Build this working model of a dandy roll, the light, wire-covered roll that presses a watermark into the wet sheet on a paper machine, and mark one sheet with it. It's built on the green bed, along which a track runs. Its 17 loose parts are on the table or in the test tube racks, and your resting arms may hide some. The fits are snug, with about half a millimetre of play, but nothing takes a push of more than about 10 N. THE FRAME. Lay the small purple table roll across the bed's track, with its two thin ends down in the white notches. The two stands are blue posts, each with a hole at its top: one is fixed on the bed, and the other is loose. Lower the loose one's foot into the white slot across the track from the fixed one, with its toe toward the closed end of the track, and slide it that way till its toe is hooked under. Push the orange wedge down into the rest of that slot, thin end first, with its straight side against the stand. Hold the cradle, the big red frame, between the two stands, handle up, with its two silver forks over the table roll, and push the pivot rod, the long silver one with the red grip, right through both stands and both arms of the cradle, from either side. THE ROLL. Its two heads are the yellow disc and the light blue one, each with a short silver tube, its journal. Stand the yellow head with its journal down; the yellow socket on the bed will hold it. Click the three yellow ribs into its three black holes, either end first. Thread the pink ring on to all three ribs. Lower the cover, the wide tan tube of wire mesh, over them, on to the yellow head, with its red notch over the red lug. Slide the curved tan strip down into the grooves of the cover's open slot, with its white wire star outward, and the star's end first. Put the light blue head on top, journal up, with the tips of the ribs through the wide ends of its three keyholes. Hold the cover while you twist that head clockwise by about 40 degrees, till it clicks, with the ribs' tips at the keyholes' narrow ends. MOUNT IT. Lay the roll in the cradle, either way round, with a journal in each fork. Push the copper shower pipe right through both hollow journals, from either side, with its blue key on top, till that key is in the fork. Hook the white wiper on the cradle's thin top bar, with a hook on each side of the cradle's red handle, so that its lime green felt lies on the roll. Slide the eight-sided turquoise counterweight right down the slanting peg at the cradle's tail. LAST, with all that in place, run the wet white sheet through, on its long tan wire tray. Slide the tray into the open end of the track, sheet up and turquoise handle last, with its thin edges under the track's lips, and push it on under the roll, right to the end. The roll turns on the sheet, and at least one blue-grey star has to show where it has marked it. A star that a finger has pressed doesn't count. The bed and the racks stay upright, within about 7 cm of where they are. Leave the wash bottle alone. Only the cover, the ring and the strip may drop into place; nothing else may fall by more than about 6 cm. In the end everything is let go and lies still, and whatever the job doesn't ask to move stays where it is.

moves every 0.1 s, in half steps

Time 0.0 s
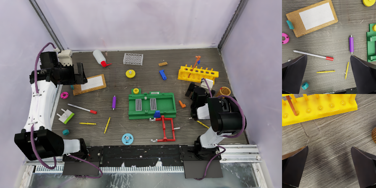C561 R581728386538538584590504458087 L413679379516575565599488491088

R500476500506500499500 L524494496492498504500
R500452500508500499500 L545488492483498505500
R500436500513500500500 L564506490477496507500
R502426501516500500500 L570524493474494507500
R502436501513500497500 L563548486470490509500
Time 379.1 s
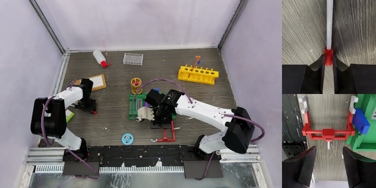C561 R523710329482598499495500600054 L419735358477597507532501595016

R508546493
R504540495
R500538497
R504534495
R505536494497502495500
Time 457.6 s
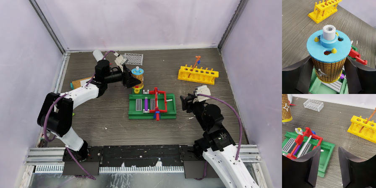C561 R547682355468511594595501532036 L491689387592519535540466415060

R498546493489494491500 L518494468455496505490
R493554499485494490500 L522496464447496506490
R496548499486496491500 L523498459442496507490
R497544500489496491500 L521506455440496508490
R500538500491498492500 L519512454437494508490
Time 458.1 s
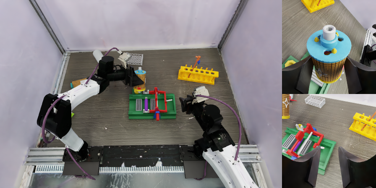C561 R546686355465516593594500535036 L494687383590532531544446428060

R500524500494500495500 L521520452434494508490
R503508500 L521524452434494508490
L522530454432494507490
R504498501 L522540454431496509490
R502496501 L524554455427496510490
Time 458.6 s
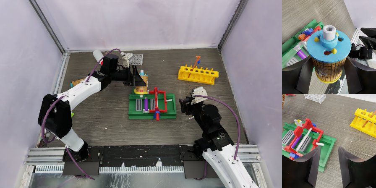C561 R546688354465518592593499536036 L497687377587543524549428451060

L524562455426496512490
L523568452426496512490
R502496501 L523568449427496510490
R502496501 L522570454435498507490
L521568458445500504490
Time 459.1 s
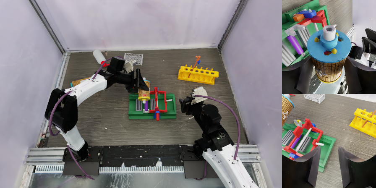C561 R546688354466518592594499535036 L499697372583555512556420480060

L519562461455502502490
L517550463463504501490
L513546464470506499490
L512546466476508498490
L508550468478508498490
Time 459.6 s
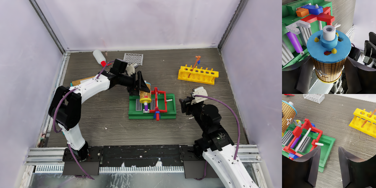C561 R546688355466518592594499535036 L500701371581558509558419490060

L508552468480510496490
L510552469483510496490
L510548472483510496490
L510542472484508495490
L510536472485510496490
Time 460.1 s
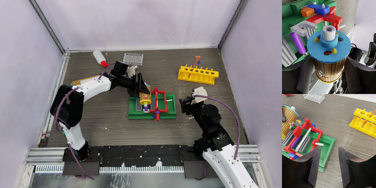C561 R546688354466518592594499535036 L500705371581558508559419492060

L508532471485510496490
L508528471485510496490
L508526471485510496490
L508528471485510496490
L507526472485508496490
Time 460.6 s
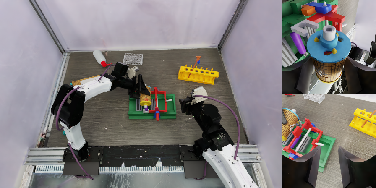C561 R546688354466518592594499535036 L501708369582558505558419493060

L505518478488506498490
L504504488494504498490
L503492497
L502492501
L500494503
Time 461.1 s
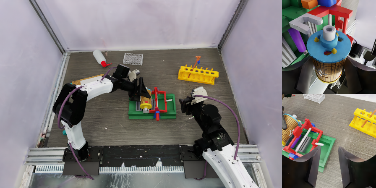C561 R546688354466518592594499535036 L501710367582557500557418495060

L500494503
L499494504
L499496504
L500496503
L500494503
L500496503
L500496503
L499496504
L500496503
L500496503
L500496503
L500496503
L500496503
L500496503
L501500506500498500490
L501506506
L501510506496496502490
L501514508494496501490
L499514507
L499514507
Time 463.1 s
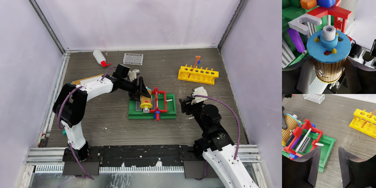C561 R546688355466518592594499535036 L502709367582557500557418496060

L499516507
L499516507
L499516507
L499516504
L499512504
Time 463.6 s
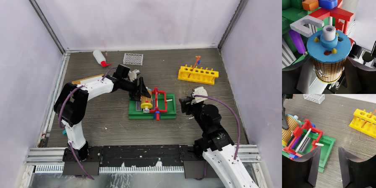C561 R546688355466518592594499535036 L502710367582557500557418497060

L499506502
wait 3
L499508502500500503490
L497514503
L497514503499498504490
L497516503
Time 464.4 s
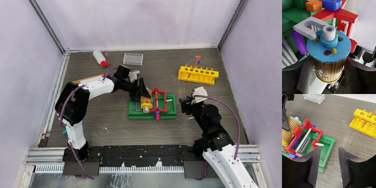C561 R546688355466518592594499535036 L502712367582557500557418498060

L496516502499498504490
L497520500498500506490
L497524500498500506490
L496520502498498506490
L496514502
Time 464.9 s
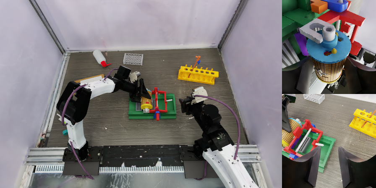C561 R546688355466518592594499535036 L502714368581558499558419500060

L497508500
L496506502
L496508502
L496508502
L497506500
L497506500
L497506500
L497504500
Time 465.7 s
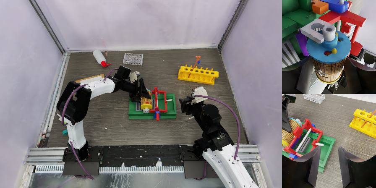C561 R546688355466518592594499535036 L502715368581559499559419500060

L497504500
L498504499
L498504499
L498504499
hold
L498502499500502500509
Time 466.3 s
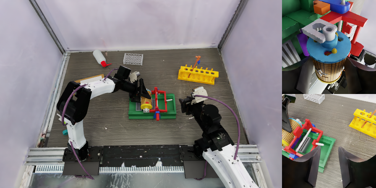C561 R546688355466518592594499535036 L502715368580560500560420500060

hold
hold
hold
hold
hold
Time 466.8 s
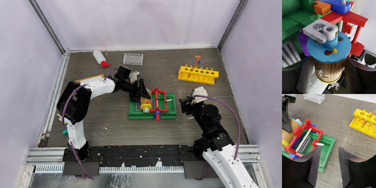C561 R546688355466518592594499535036 L502715368580560500560420499060

hold
hold
L500496497
L501496498
L501496498
L501496498
L501496498
L501496498
L501496498
L501496498
L501496498
L501496498
L501496498
L501496498
L501496498
L501496498
L501496498
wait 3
L500504500
L500510500
L500516500
L500522500
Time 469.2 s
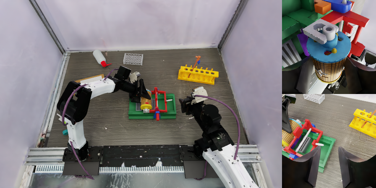C561 R546688355466518592594499535036 L502716368580560499560420499060

L500528500
L500534500
L500532500
L498530499
L497526500
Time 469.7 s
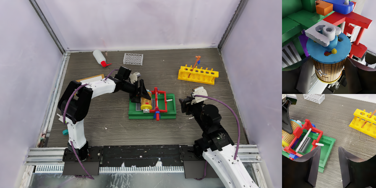C561 R546688355466518592594499535036 L502717368581559498559419499060

L497524500
L497524500
L497524500
L498522499
L499516502
